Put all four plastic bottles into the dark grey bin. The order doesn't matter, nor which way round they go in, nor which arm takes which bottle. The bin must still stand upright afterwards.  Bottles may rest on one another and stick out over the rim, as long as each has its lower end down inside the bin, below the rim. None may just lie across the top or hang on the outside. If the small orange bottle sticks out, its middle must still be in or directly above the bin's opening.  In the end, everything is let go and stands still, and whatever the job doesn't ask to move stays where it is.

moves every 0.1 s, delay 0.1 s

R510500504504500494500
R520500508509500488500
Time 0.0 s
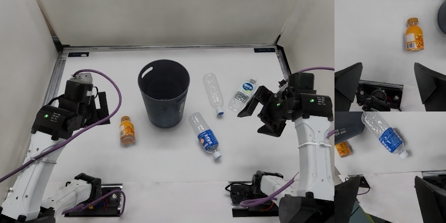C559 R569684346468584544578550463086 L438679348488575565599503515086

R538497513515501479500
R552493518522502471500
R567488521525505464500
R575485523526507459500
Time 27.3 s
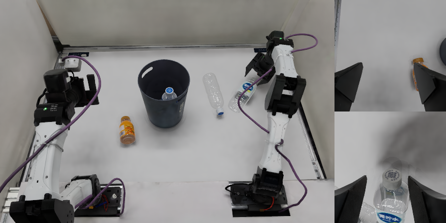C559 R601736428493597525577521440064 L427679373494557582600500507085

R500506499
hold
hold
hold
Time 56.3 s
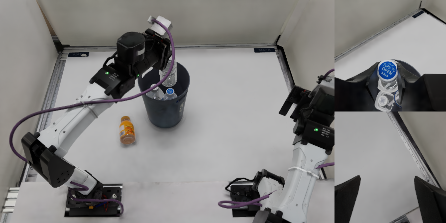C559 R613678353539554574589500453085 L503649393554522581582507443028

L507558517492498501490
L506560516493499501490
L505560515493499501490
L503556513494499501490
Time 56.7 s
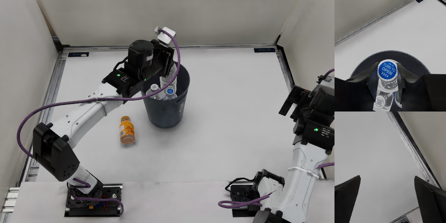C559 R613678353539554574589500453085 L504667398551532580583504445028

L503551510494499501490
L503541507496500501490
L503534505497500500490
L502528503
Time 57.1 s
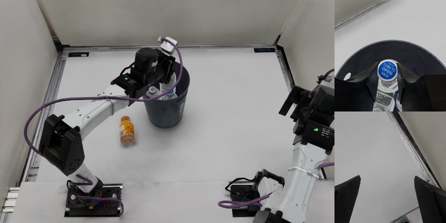C559 R613678353539554574589500453085 L504680400549538579584503446028

L501525502498500500490
L501522502
L500520502
L500517501
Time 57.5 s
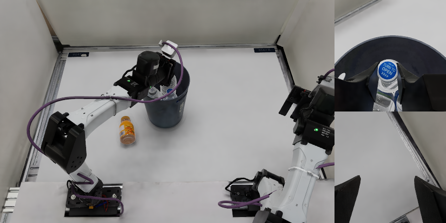C559 R613678353539554574589500453085 L505684401549539578584502447028

L500515500
L500512499
L500511499
L500512499
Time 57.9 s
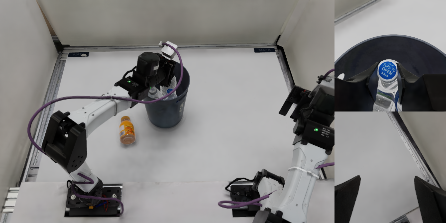C559 R613678353539554574589500453085 L504684401548538579585502447028

L500512498
L500510498
L500507499
L501503500
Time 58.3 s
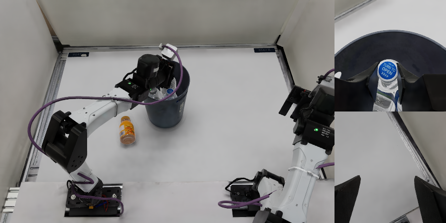C559 R613678353539554574589500453085 L504687401549539578584502446028

L500501500
hold
hold
hold
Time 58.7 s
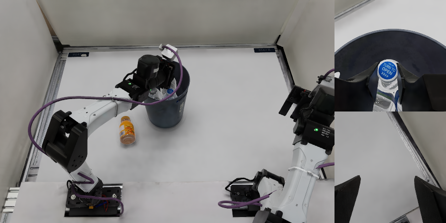C559 R613678353539554574589500453085 L504687401549539578584502446028

hold
L500499500499500500521
L500499500499500500521
L500499500499500500520
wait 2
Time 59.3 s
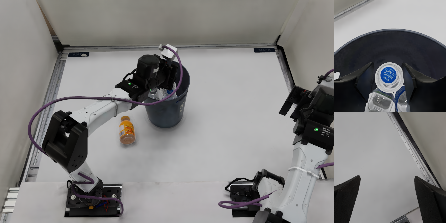C559 R613678353539554574589500453085 L504687401549539578584501446048

hold
hold
hold
L500498501
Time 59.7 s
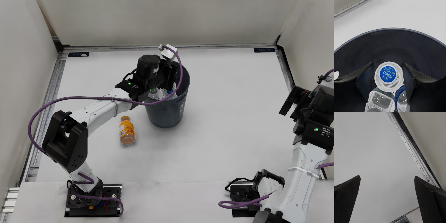C559 R613678353539554574589500453085 L504688400549540577584501446048

L500494500501500501500
L500491498
L499485497
L499478495502501501500
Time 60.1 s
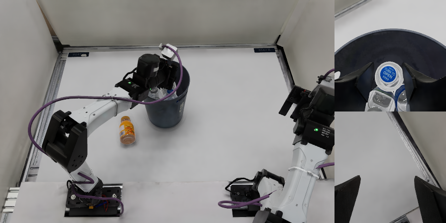C559 R613678353539554574589500453085 L504687401549541577584501446048

L498471489502503501500
L498466482501504501500
L487458474497506501500
L477450469493507501500
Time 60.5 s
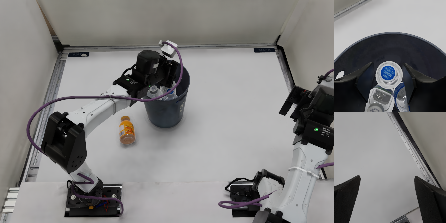C559 R613678353539554574589500453085 L504681399550543576583501445048

L456458467486506500500
L439474466479505500500
L429496464471502500500
L430510461466500499500
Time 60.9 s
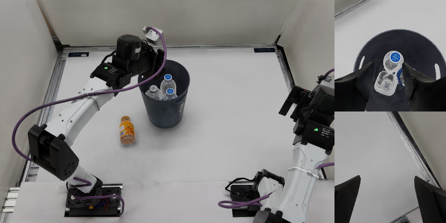C559 R613678353539554574589500453085 L487667394551550570583491445048

L436518459463497497508
L439521458462494496508
L444528462461489495513
L448536466459485496508
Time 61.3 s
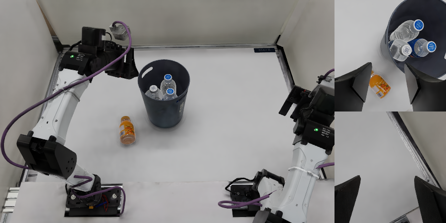C559 R613678353539554574589500453085 L465669388546567557588473461057

L461551470457483498514
L470560472456483501509
L485568475456485505514
L492572478457487509508
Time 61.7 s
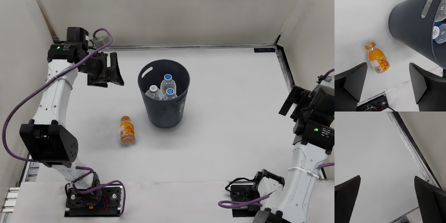C559 R613678353539554574589500453085 L453685383539585534592462491072

L497573480460488512506
L501571480462490514500
L503561481468492515500
L504553481472494514500
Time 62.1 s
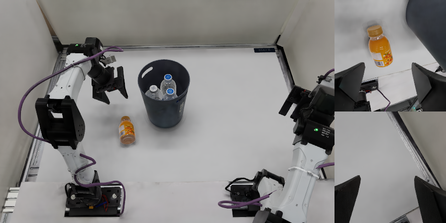C559 R613678353539554574589500453085 L453707382529596504595471514078

L502539482479496512500
L501526484485498510500
L499512487490499507500
L499504487493500505500
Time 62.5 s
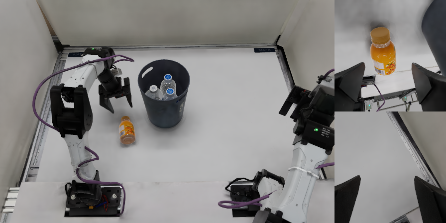C559 R613678353539554574589500453085 L454718380521597490596481521078

L499501488494501504500
L499500488495501504500
L499500488495502503500
L499500487495502503500
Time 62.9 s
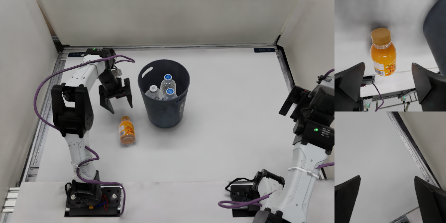C559 R613678353539554574589500453085 L454718380520597490596483522078

L499500488495502503500
L499501491496501502500
L499501494
L499501497
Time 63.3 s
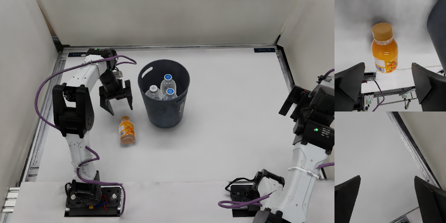C559 R613678353539554574589500453085 L454718377518597486597485521078

L499502499
L499502499
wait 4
L499505496496500502500
L498508492491500504500
L499519495487501507500
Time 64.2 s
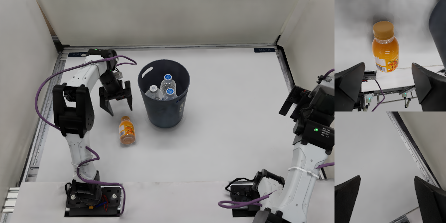C559 R613678353539554574589500453085 L454719376517597483597487522078

L502526500484501508500
L504532505487502508500
L505534505489502506500
L502527501493501505500
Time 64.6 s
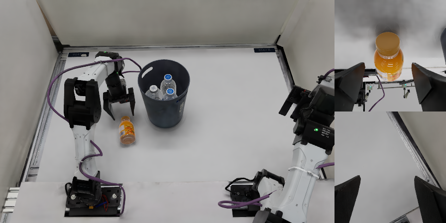C559 R613678353539554574589500453085 L455731376510594466598497521078

L501520502497500503500
L501513503
L502511504
L502511502501500501500
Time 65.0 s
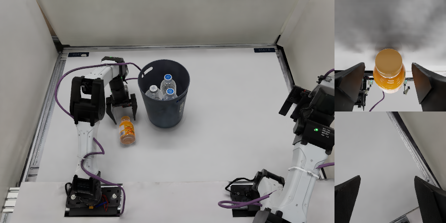C559 R613678353539554574589500453085 L454737376508592463598500521078

L501510501
L501507501
L502505501
L502503501
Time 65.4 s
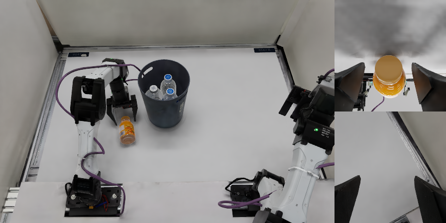C559 R613678353539554574589500453085 L454739376508592462598500521078

L502502501
L502502500
L502501500
hold
hold
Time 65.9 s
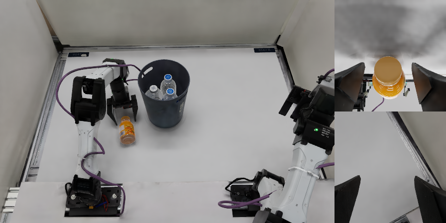C559 R613678353539554574589500453085 L455739376508592463598500521078

hold
hold
hold
L499500500500500500460
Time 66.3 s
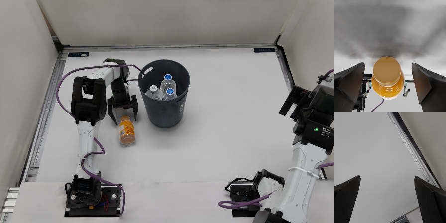C559 R613678353539554574589500453085 L455739376507593463598501521078

L499500500500500500460
L499500500500500500460
L499500500500500500460
L499500500500500500460
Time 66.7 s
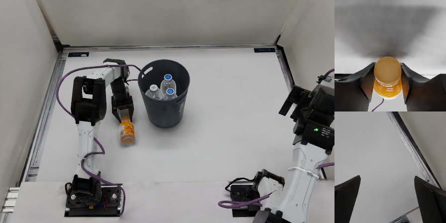C559 R613678353539554574589500453085 L455739376507593463598501521039

L500500500500500500461
L500500500500500500461
L500500500500500500461
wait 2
L499495499499500500490
L499491497498500499490
L499482497499501498490
L499473498499501496490
L497457502503502492490
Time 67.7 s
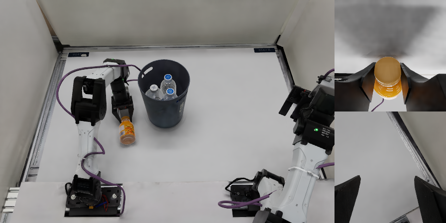C559 R613678353539554574589500453085 L455739375507592461598501521039

L495442508509503488490
L490423515518504484490
L486407519526504481490
L489398521532508482490
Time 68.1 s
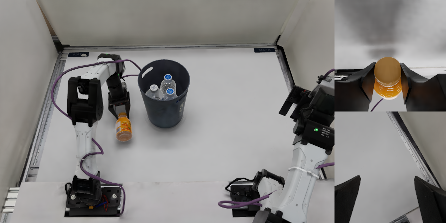C559 R613678353539554574589500453085 L451726378514594470598491519039

L494397520536512485490
L505403517537518490490
L513408515537522493490
L520410513538524496490
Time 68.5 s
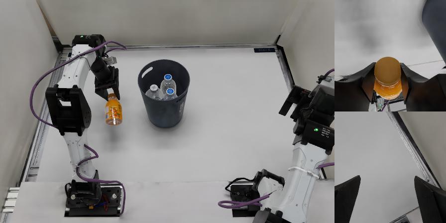C559 R613678353539554574589500453085 L448700386521598502598479505039

L525411511540526498490
L526411506541526499490
L523409504543525500490
L522408504546523501490
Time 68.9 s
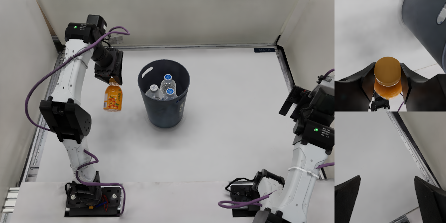C559 R613678353539554574589500453085 L456678388526593528595481476039

L523407507548521502490
L530405509550517501490
L536401512551514499490
L549405513548511494490
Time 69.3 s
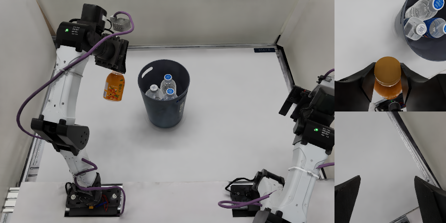C559 R613678353539554574589500453085 L465657387532578554589496454039

L559408513546509489490
L569430516536507486490
L575450519528506484490
L566471520518503484490
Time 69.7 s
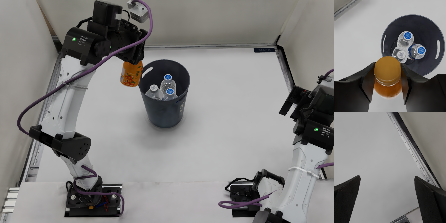C559 R613678353539554574589500453085 L485642388544557569582506443039

L557487521512501486490
L541493520508499488490
L531493517507499490490
L519484512508499490490
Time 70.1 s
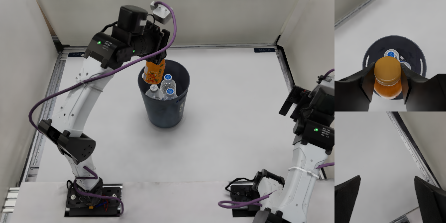C559 R613678353539554574589500453085 L499648391549554569581502441039

L512477509509499491490
L508475507509499492490
L506474506509499493490
L506475505509500493490
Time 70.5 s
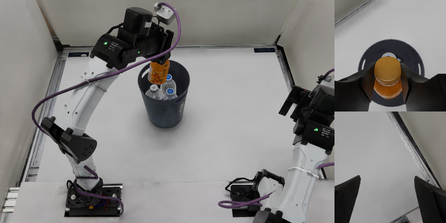C559 R613678353539554574589500453085 L500648392549553569581501442039

L506475505509500493490
L505477504508500494490
L503480502507500495490
L501485500505500497490
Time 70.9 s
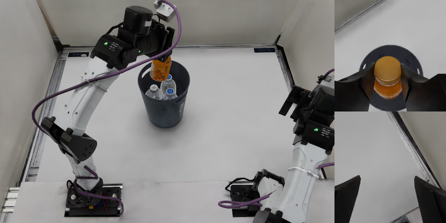C559 R613678353539554574589500453085 L502645394551547572581500442039

L499488498503500498490
L498492497
L498496497
L499498498
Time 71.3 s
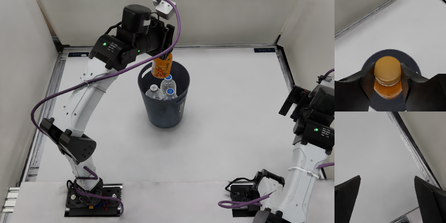C559 R613678353539554574589500453085 L502642394552544573581501442039

L499499499
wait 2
L497507500500500507490
L495514502500501513490
L497526506500503522490
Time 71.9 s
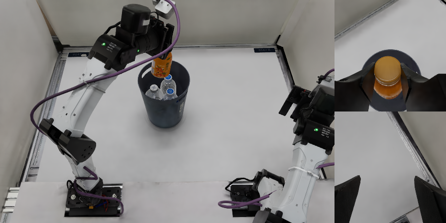C559 R613678353539554574589500453085 L501641393551544574582502442039

L501539511499505529490
L509555516497508534490
L514566518495510536490
L515570515493512532490
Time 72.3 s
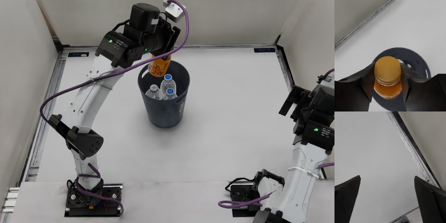C559 R613678353539554574589500453085 L505648396545553572576521438039

L514568512491514527490
L510566506489515519490
L509564503487516513490
L507562498485515509490
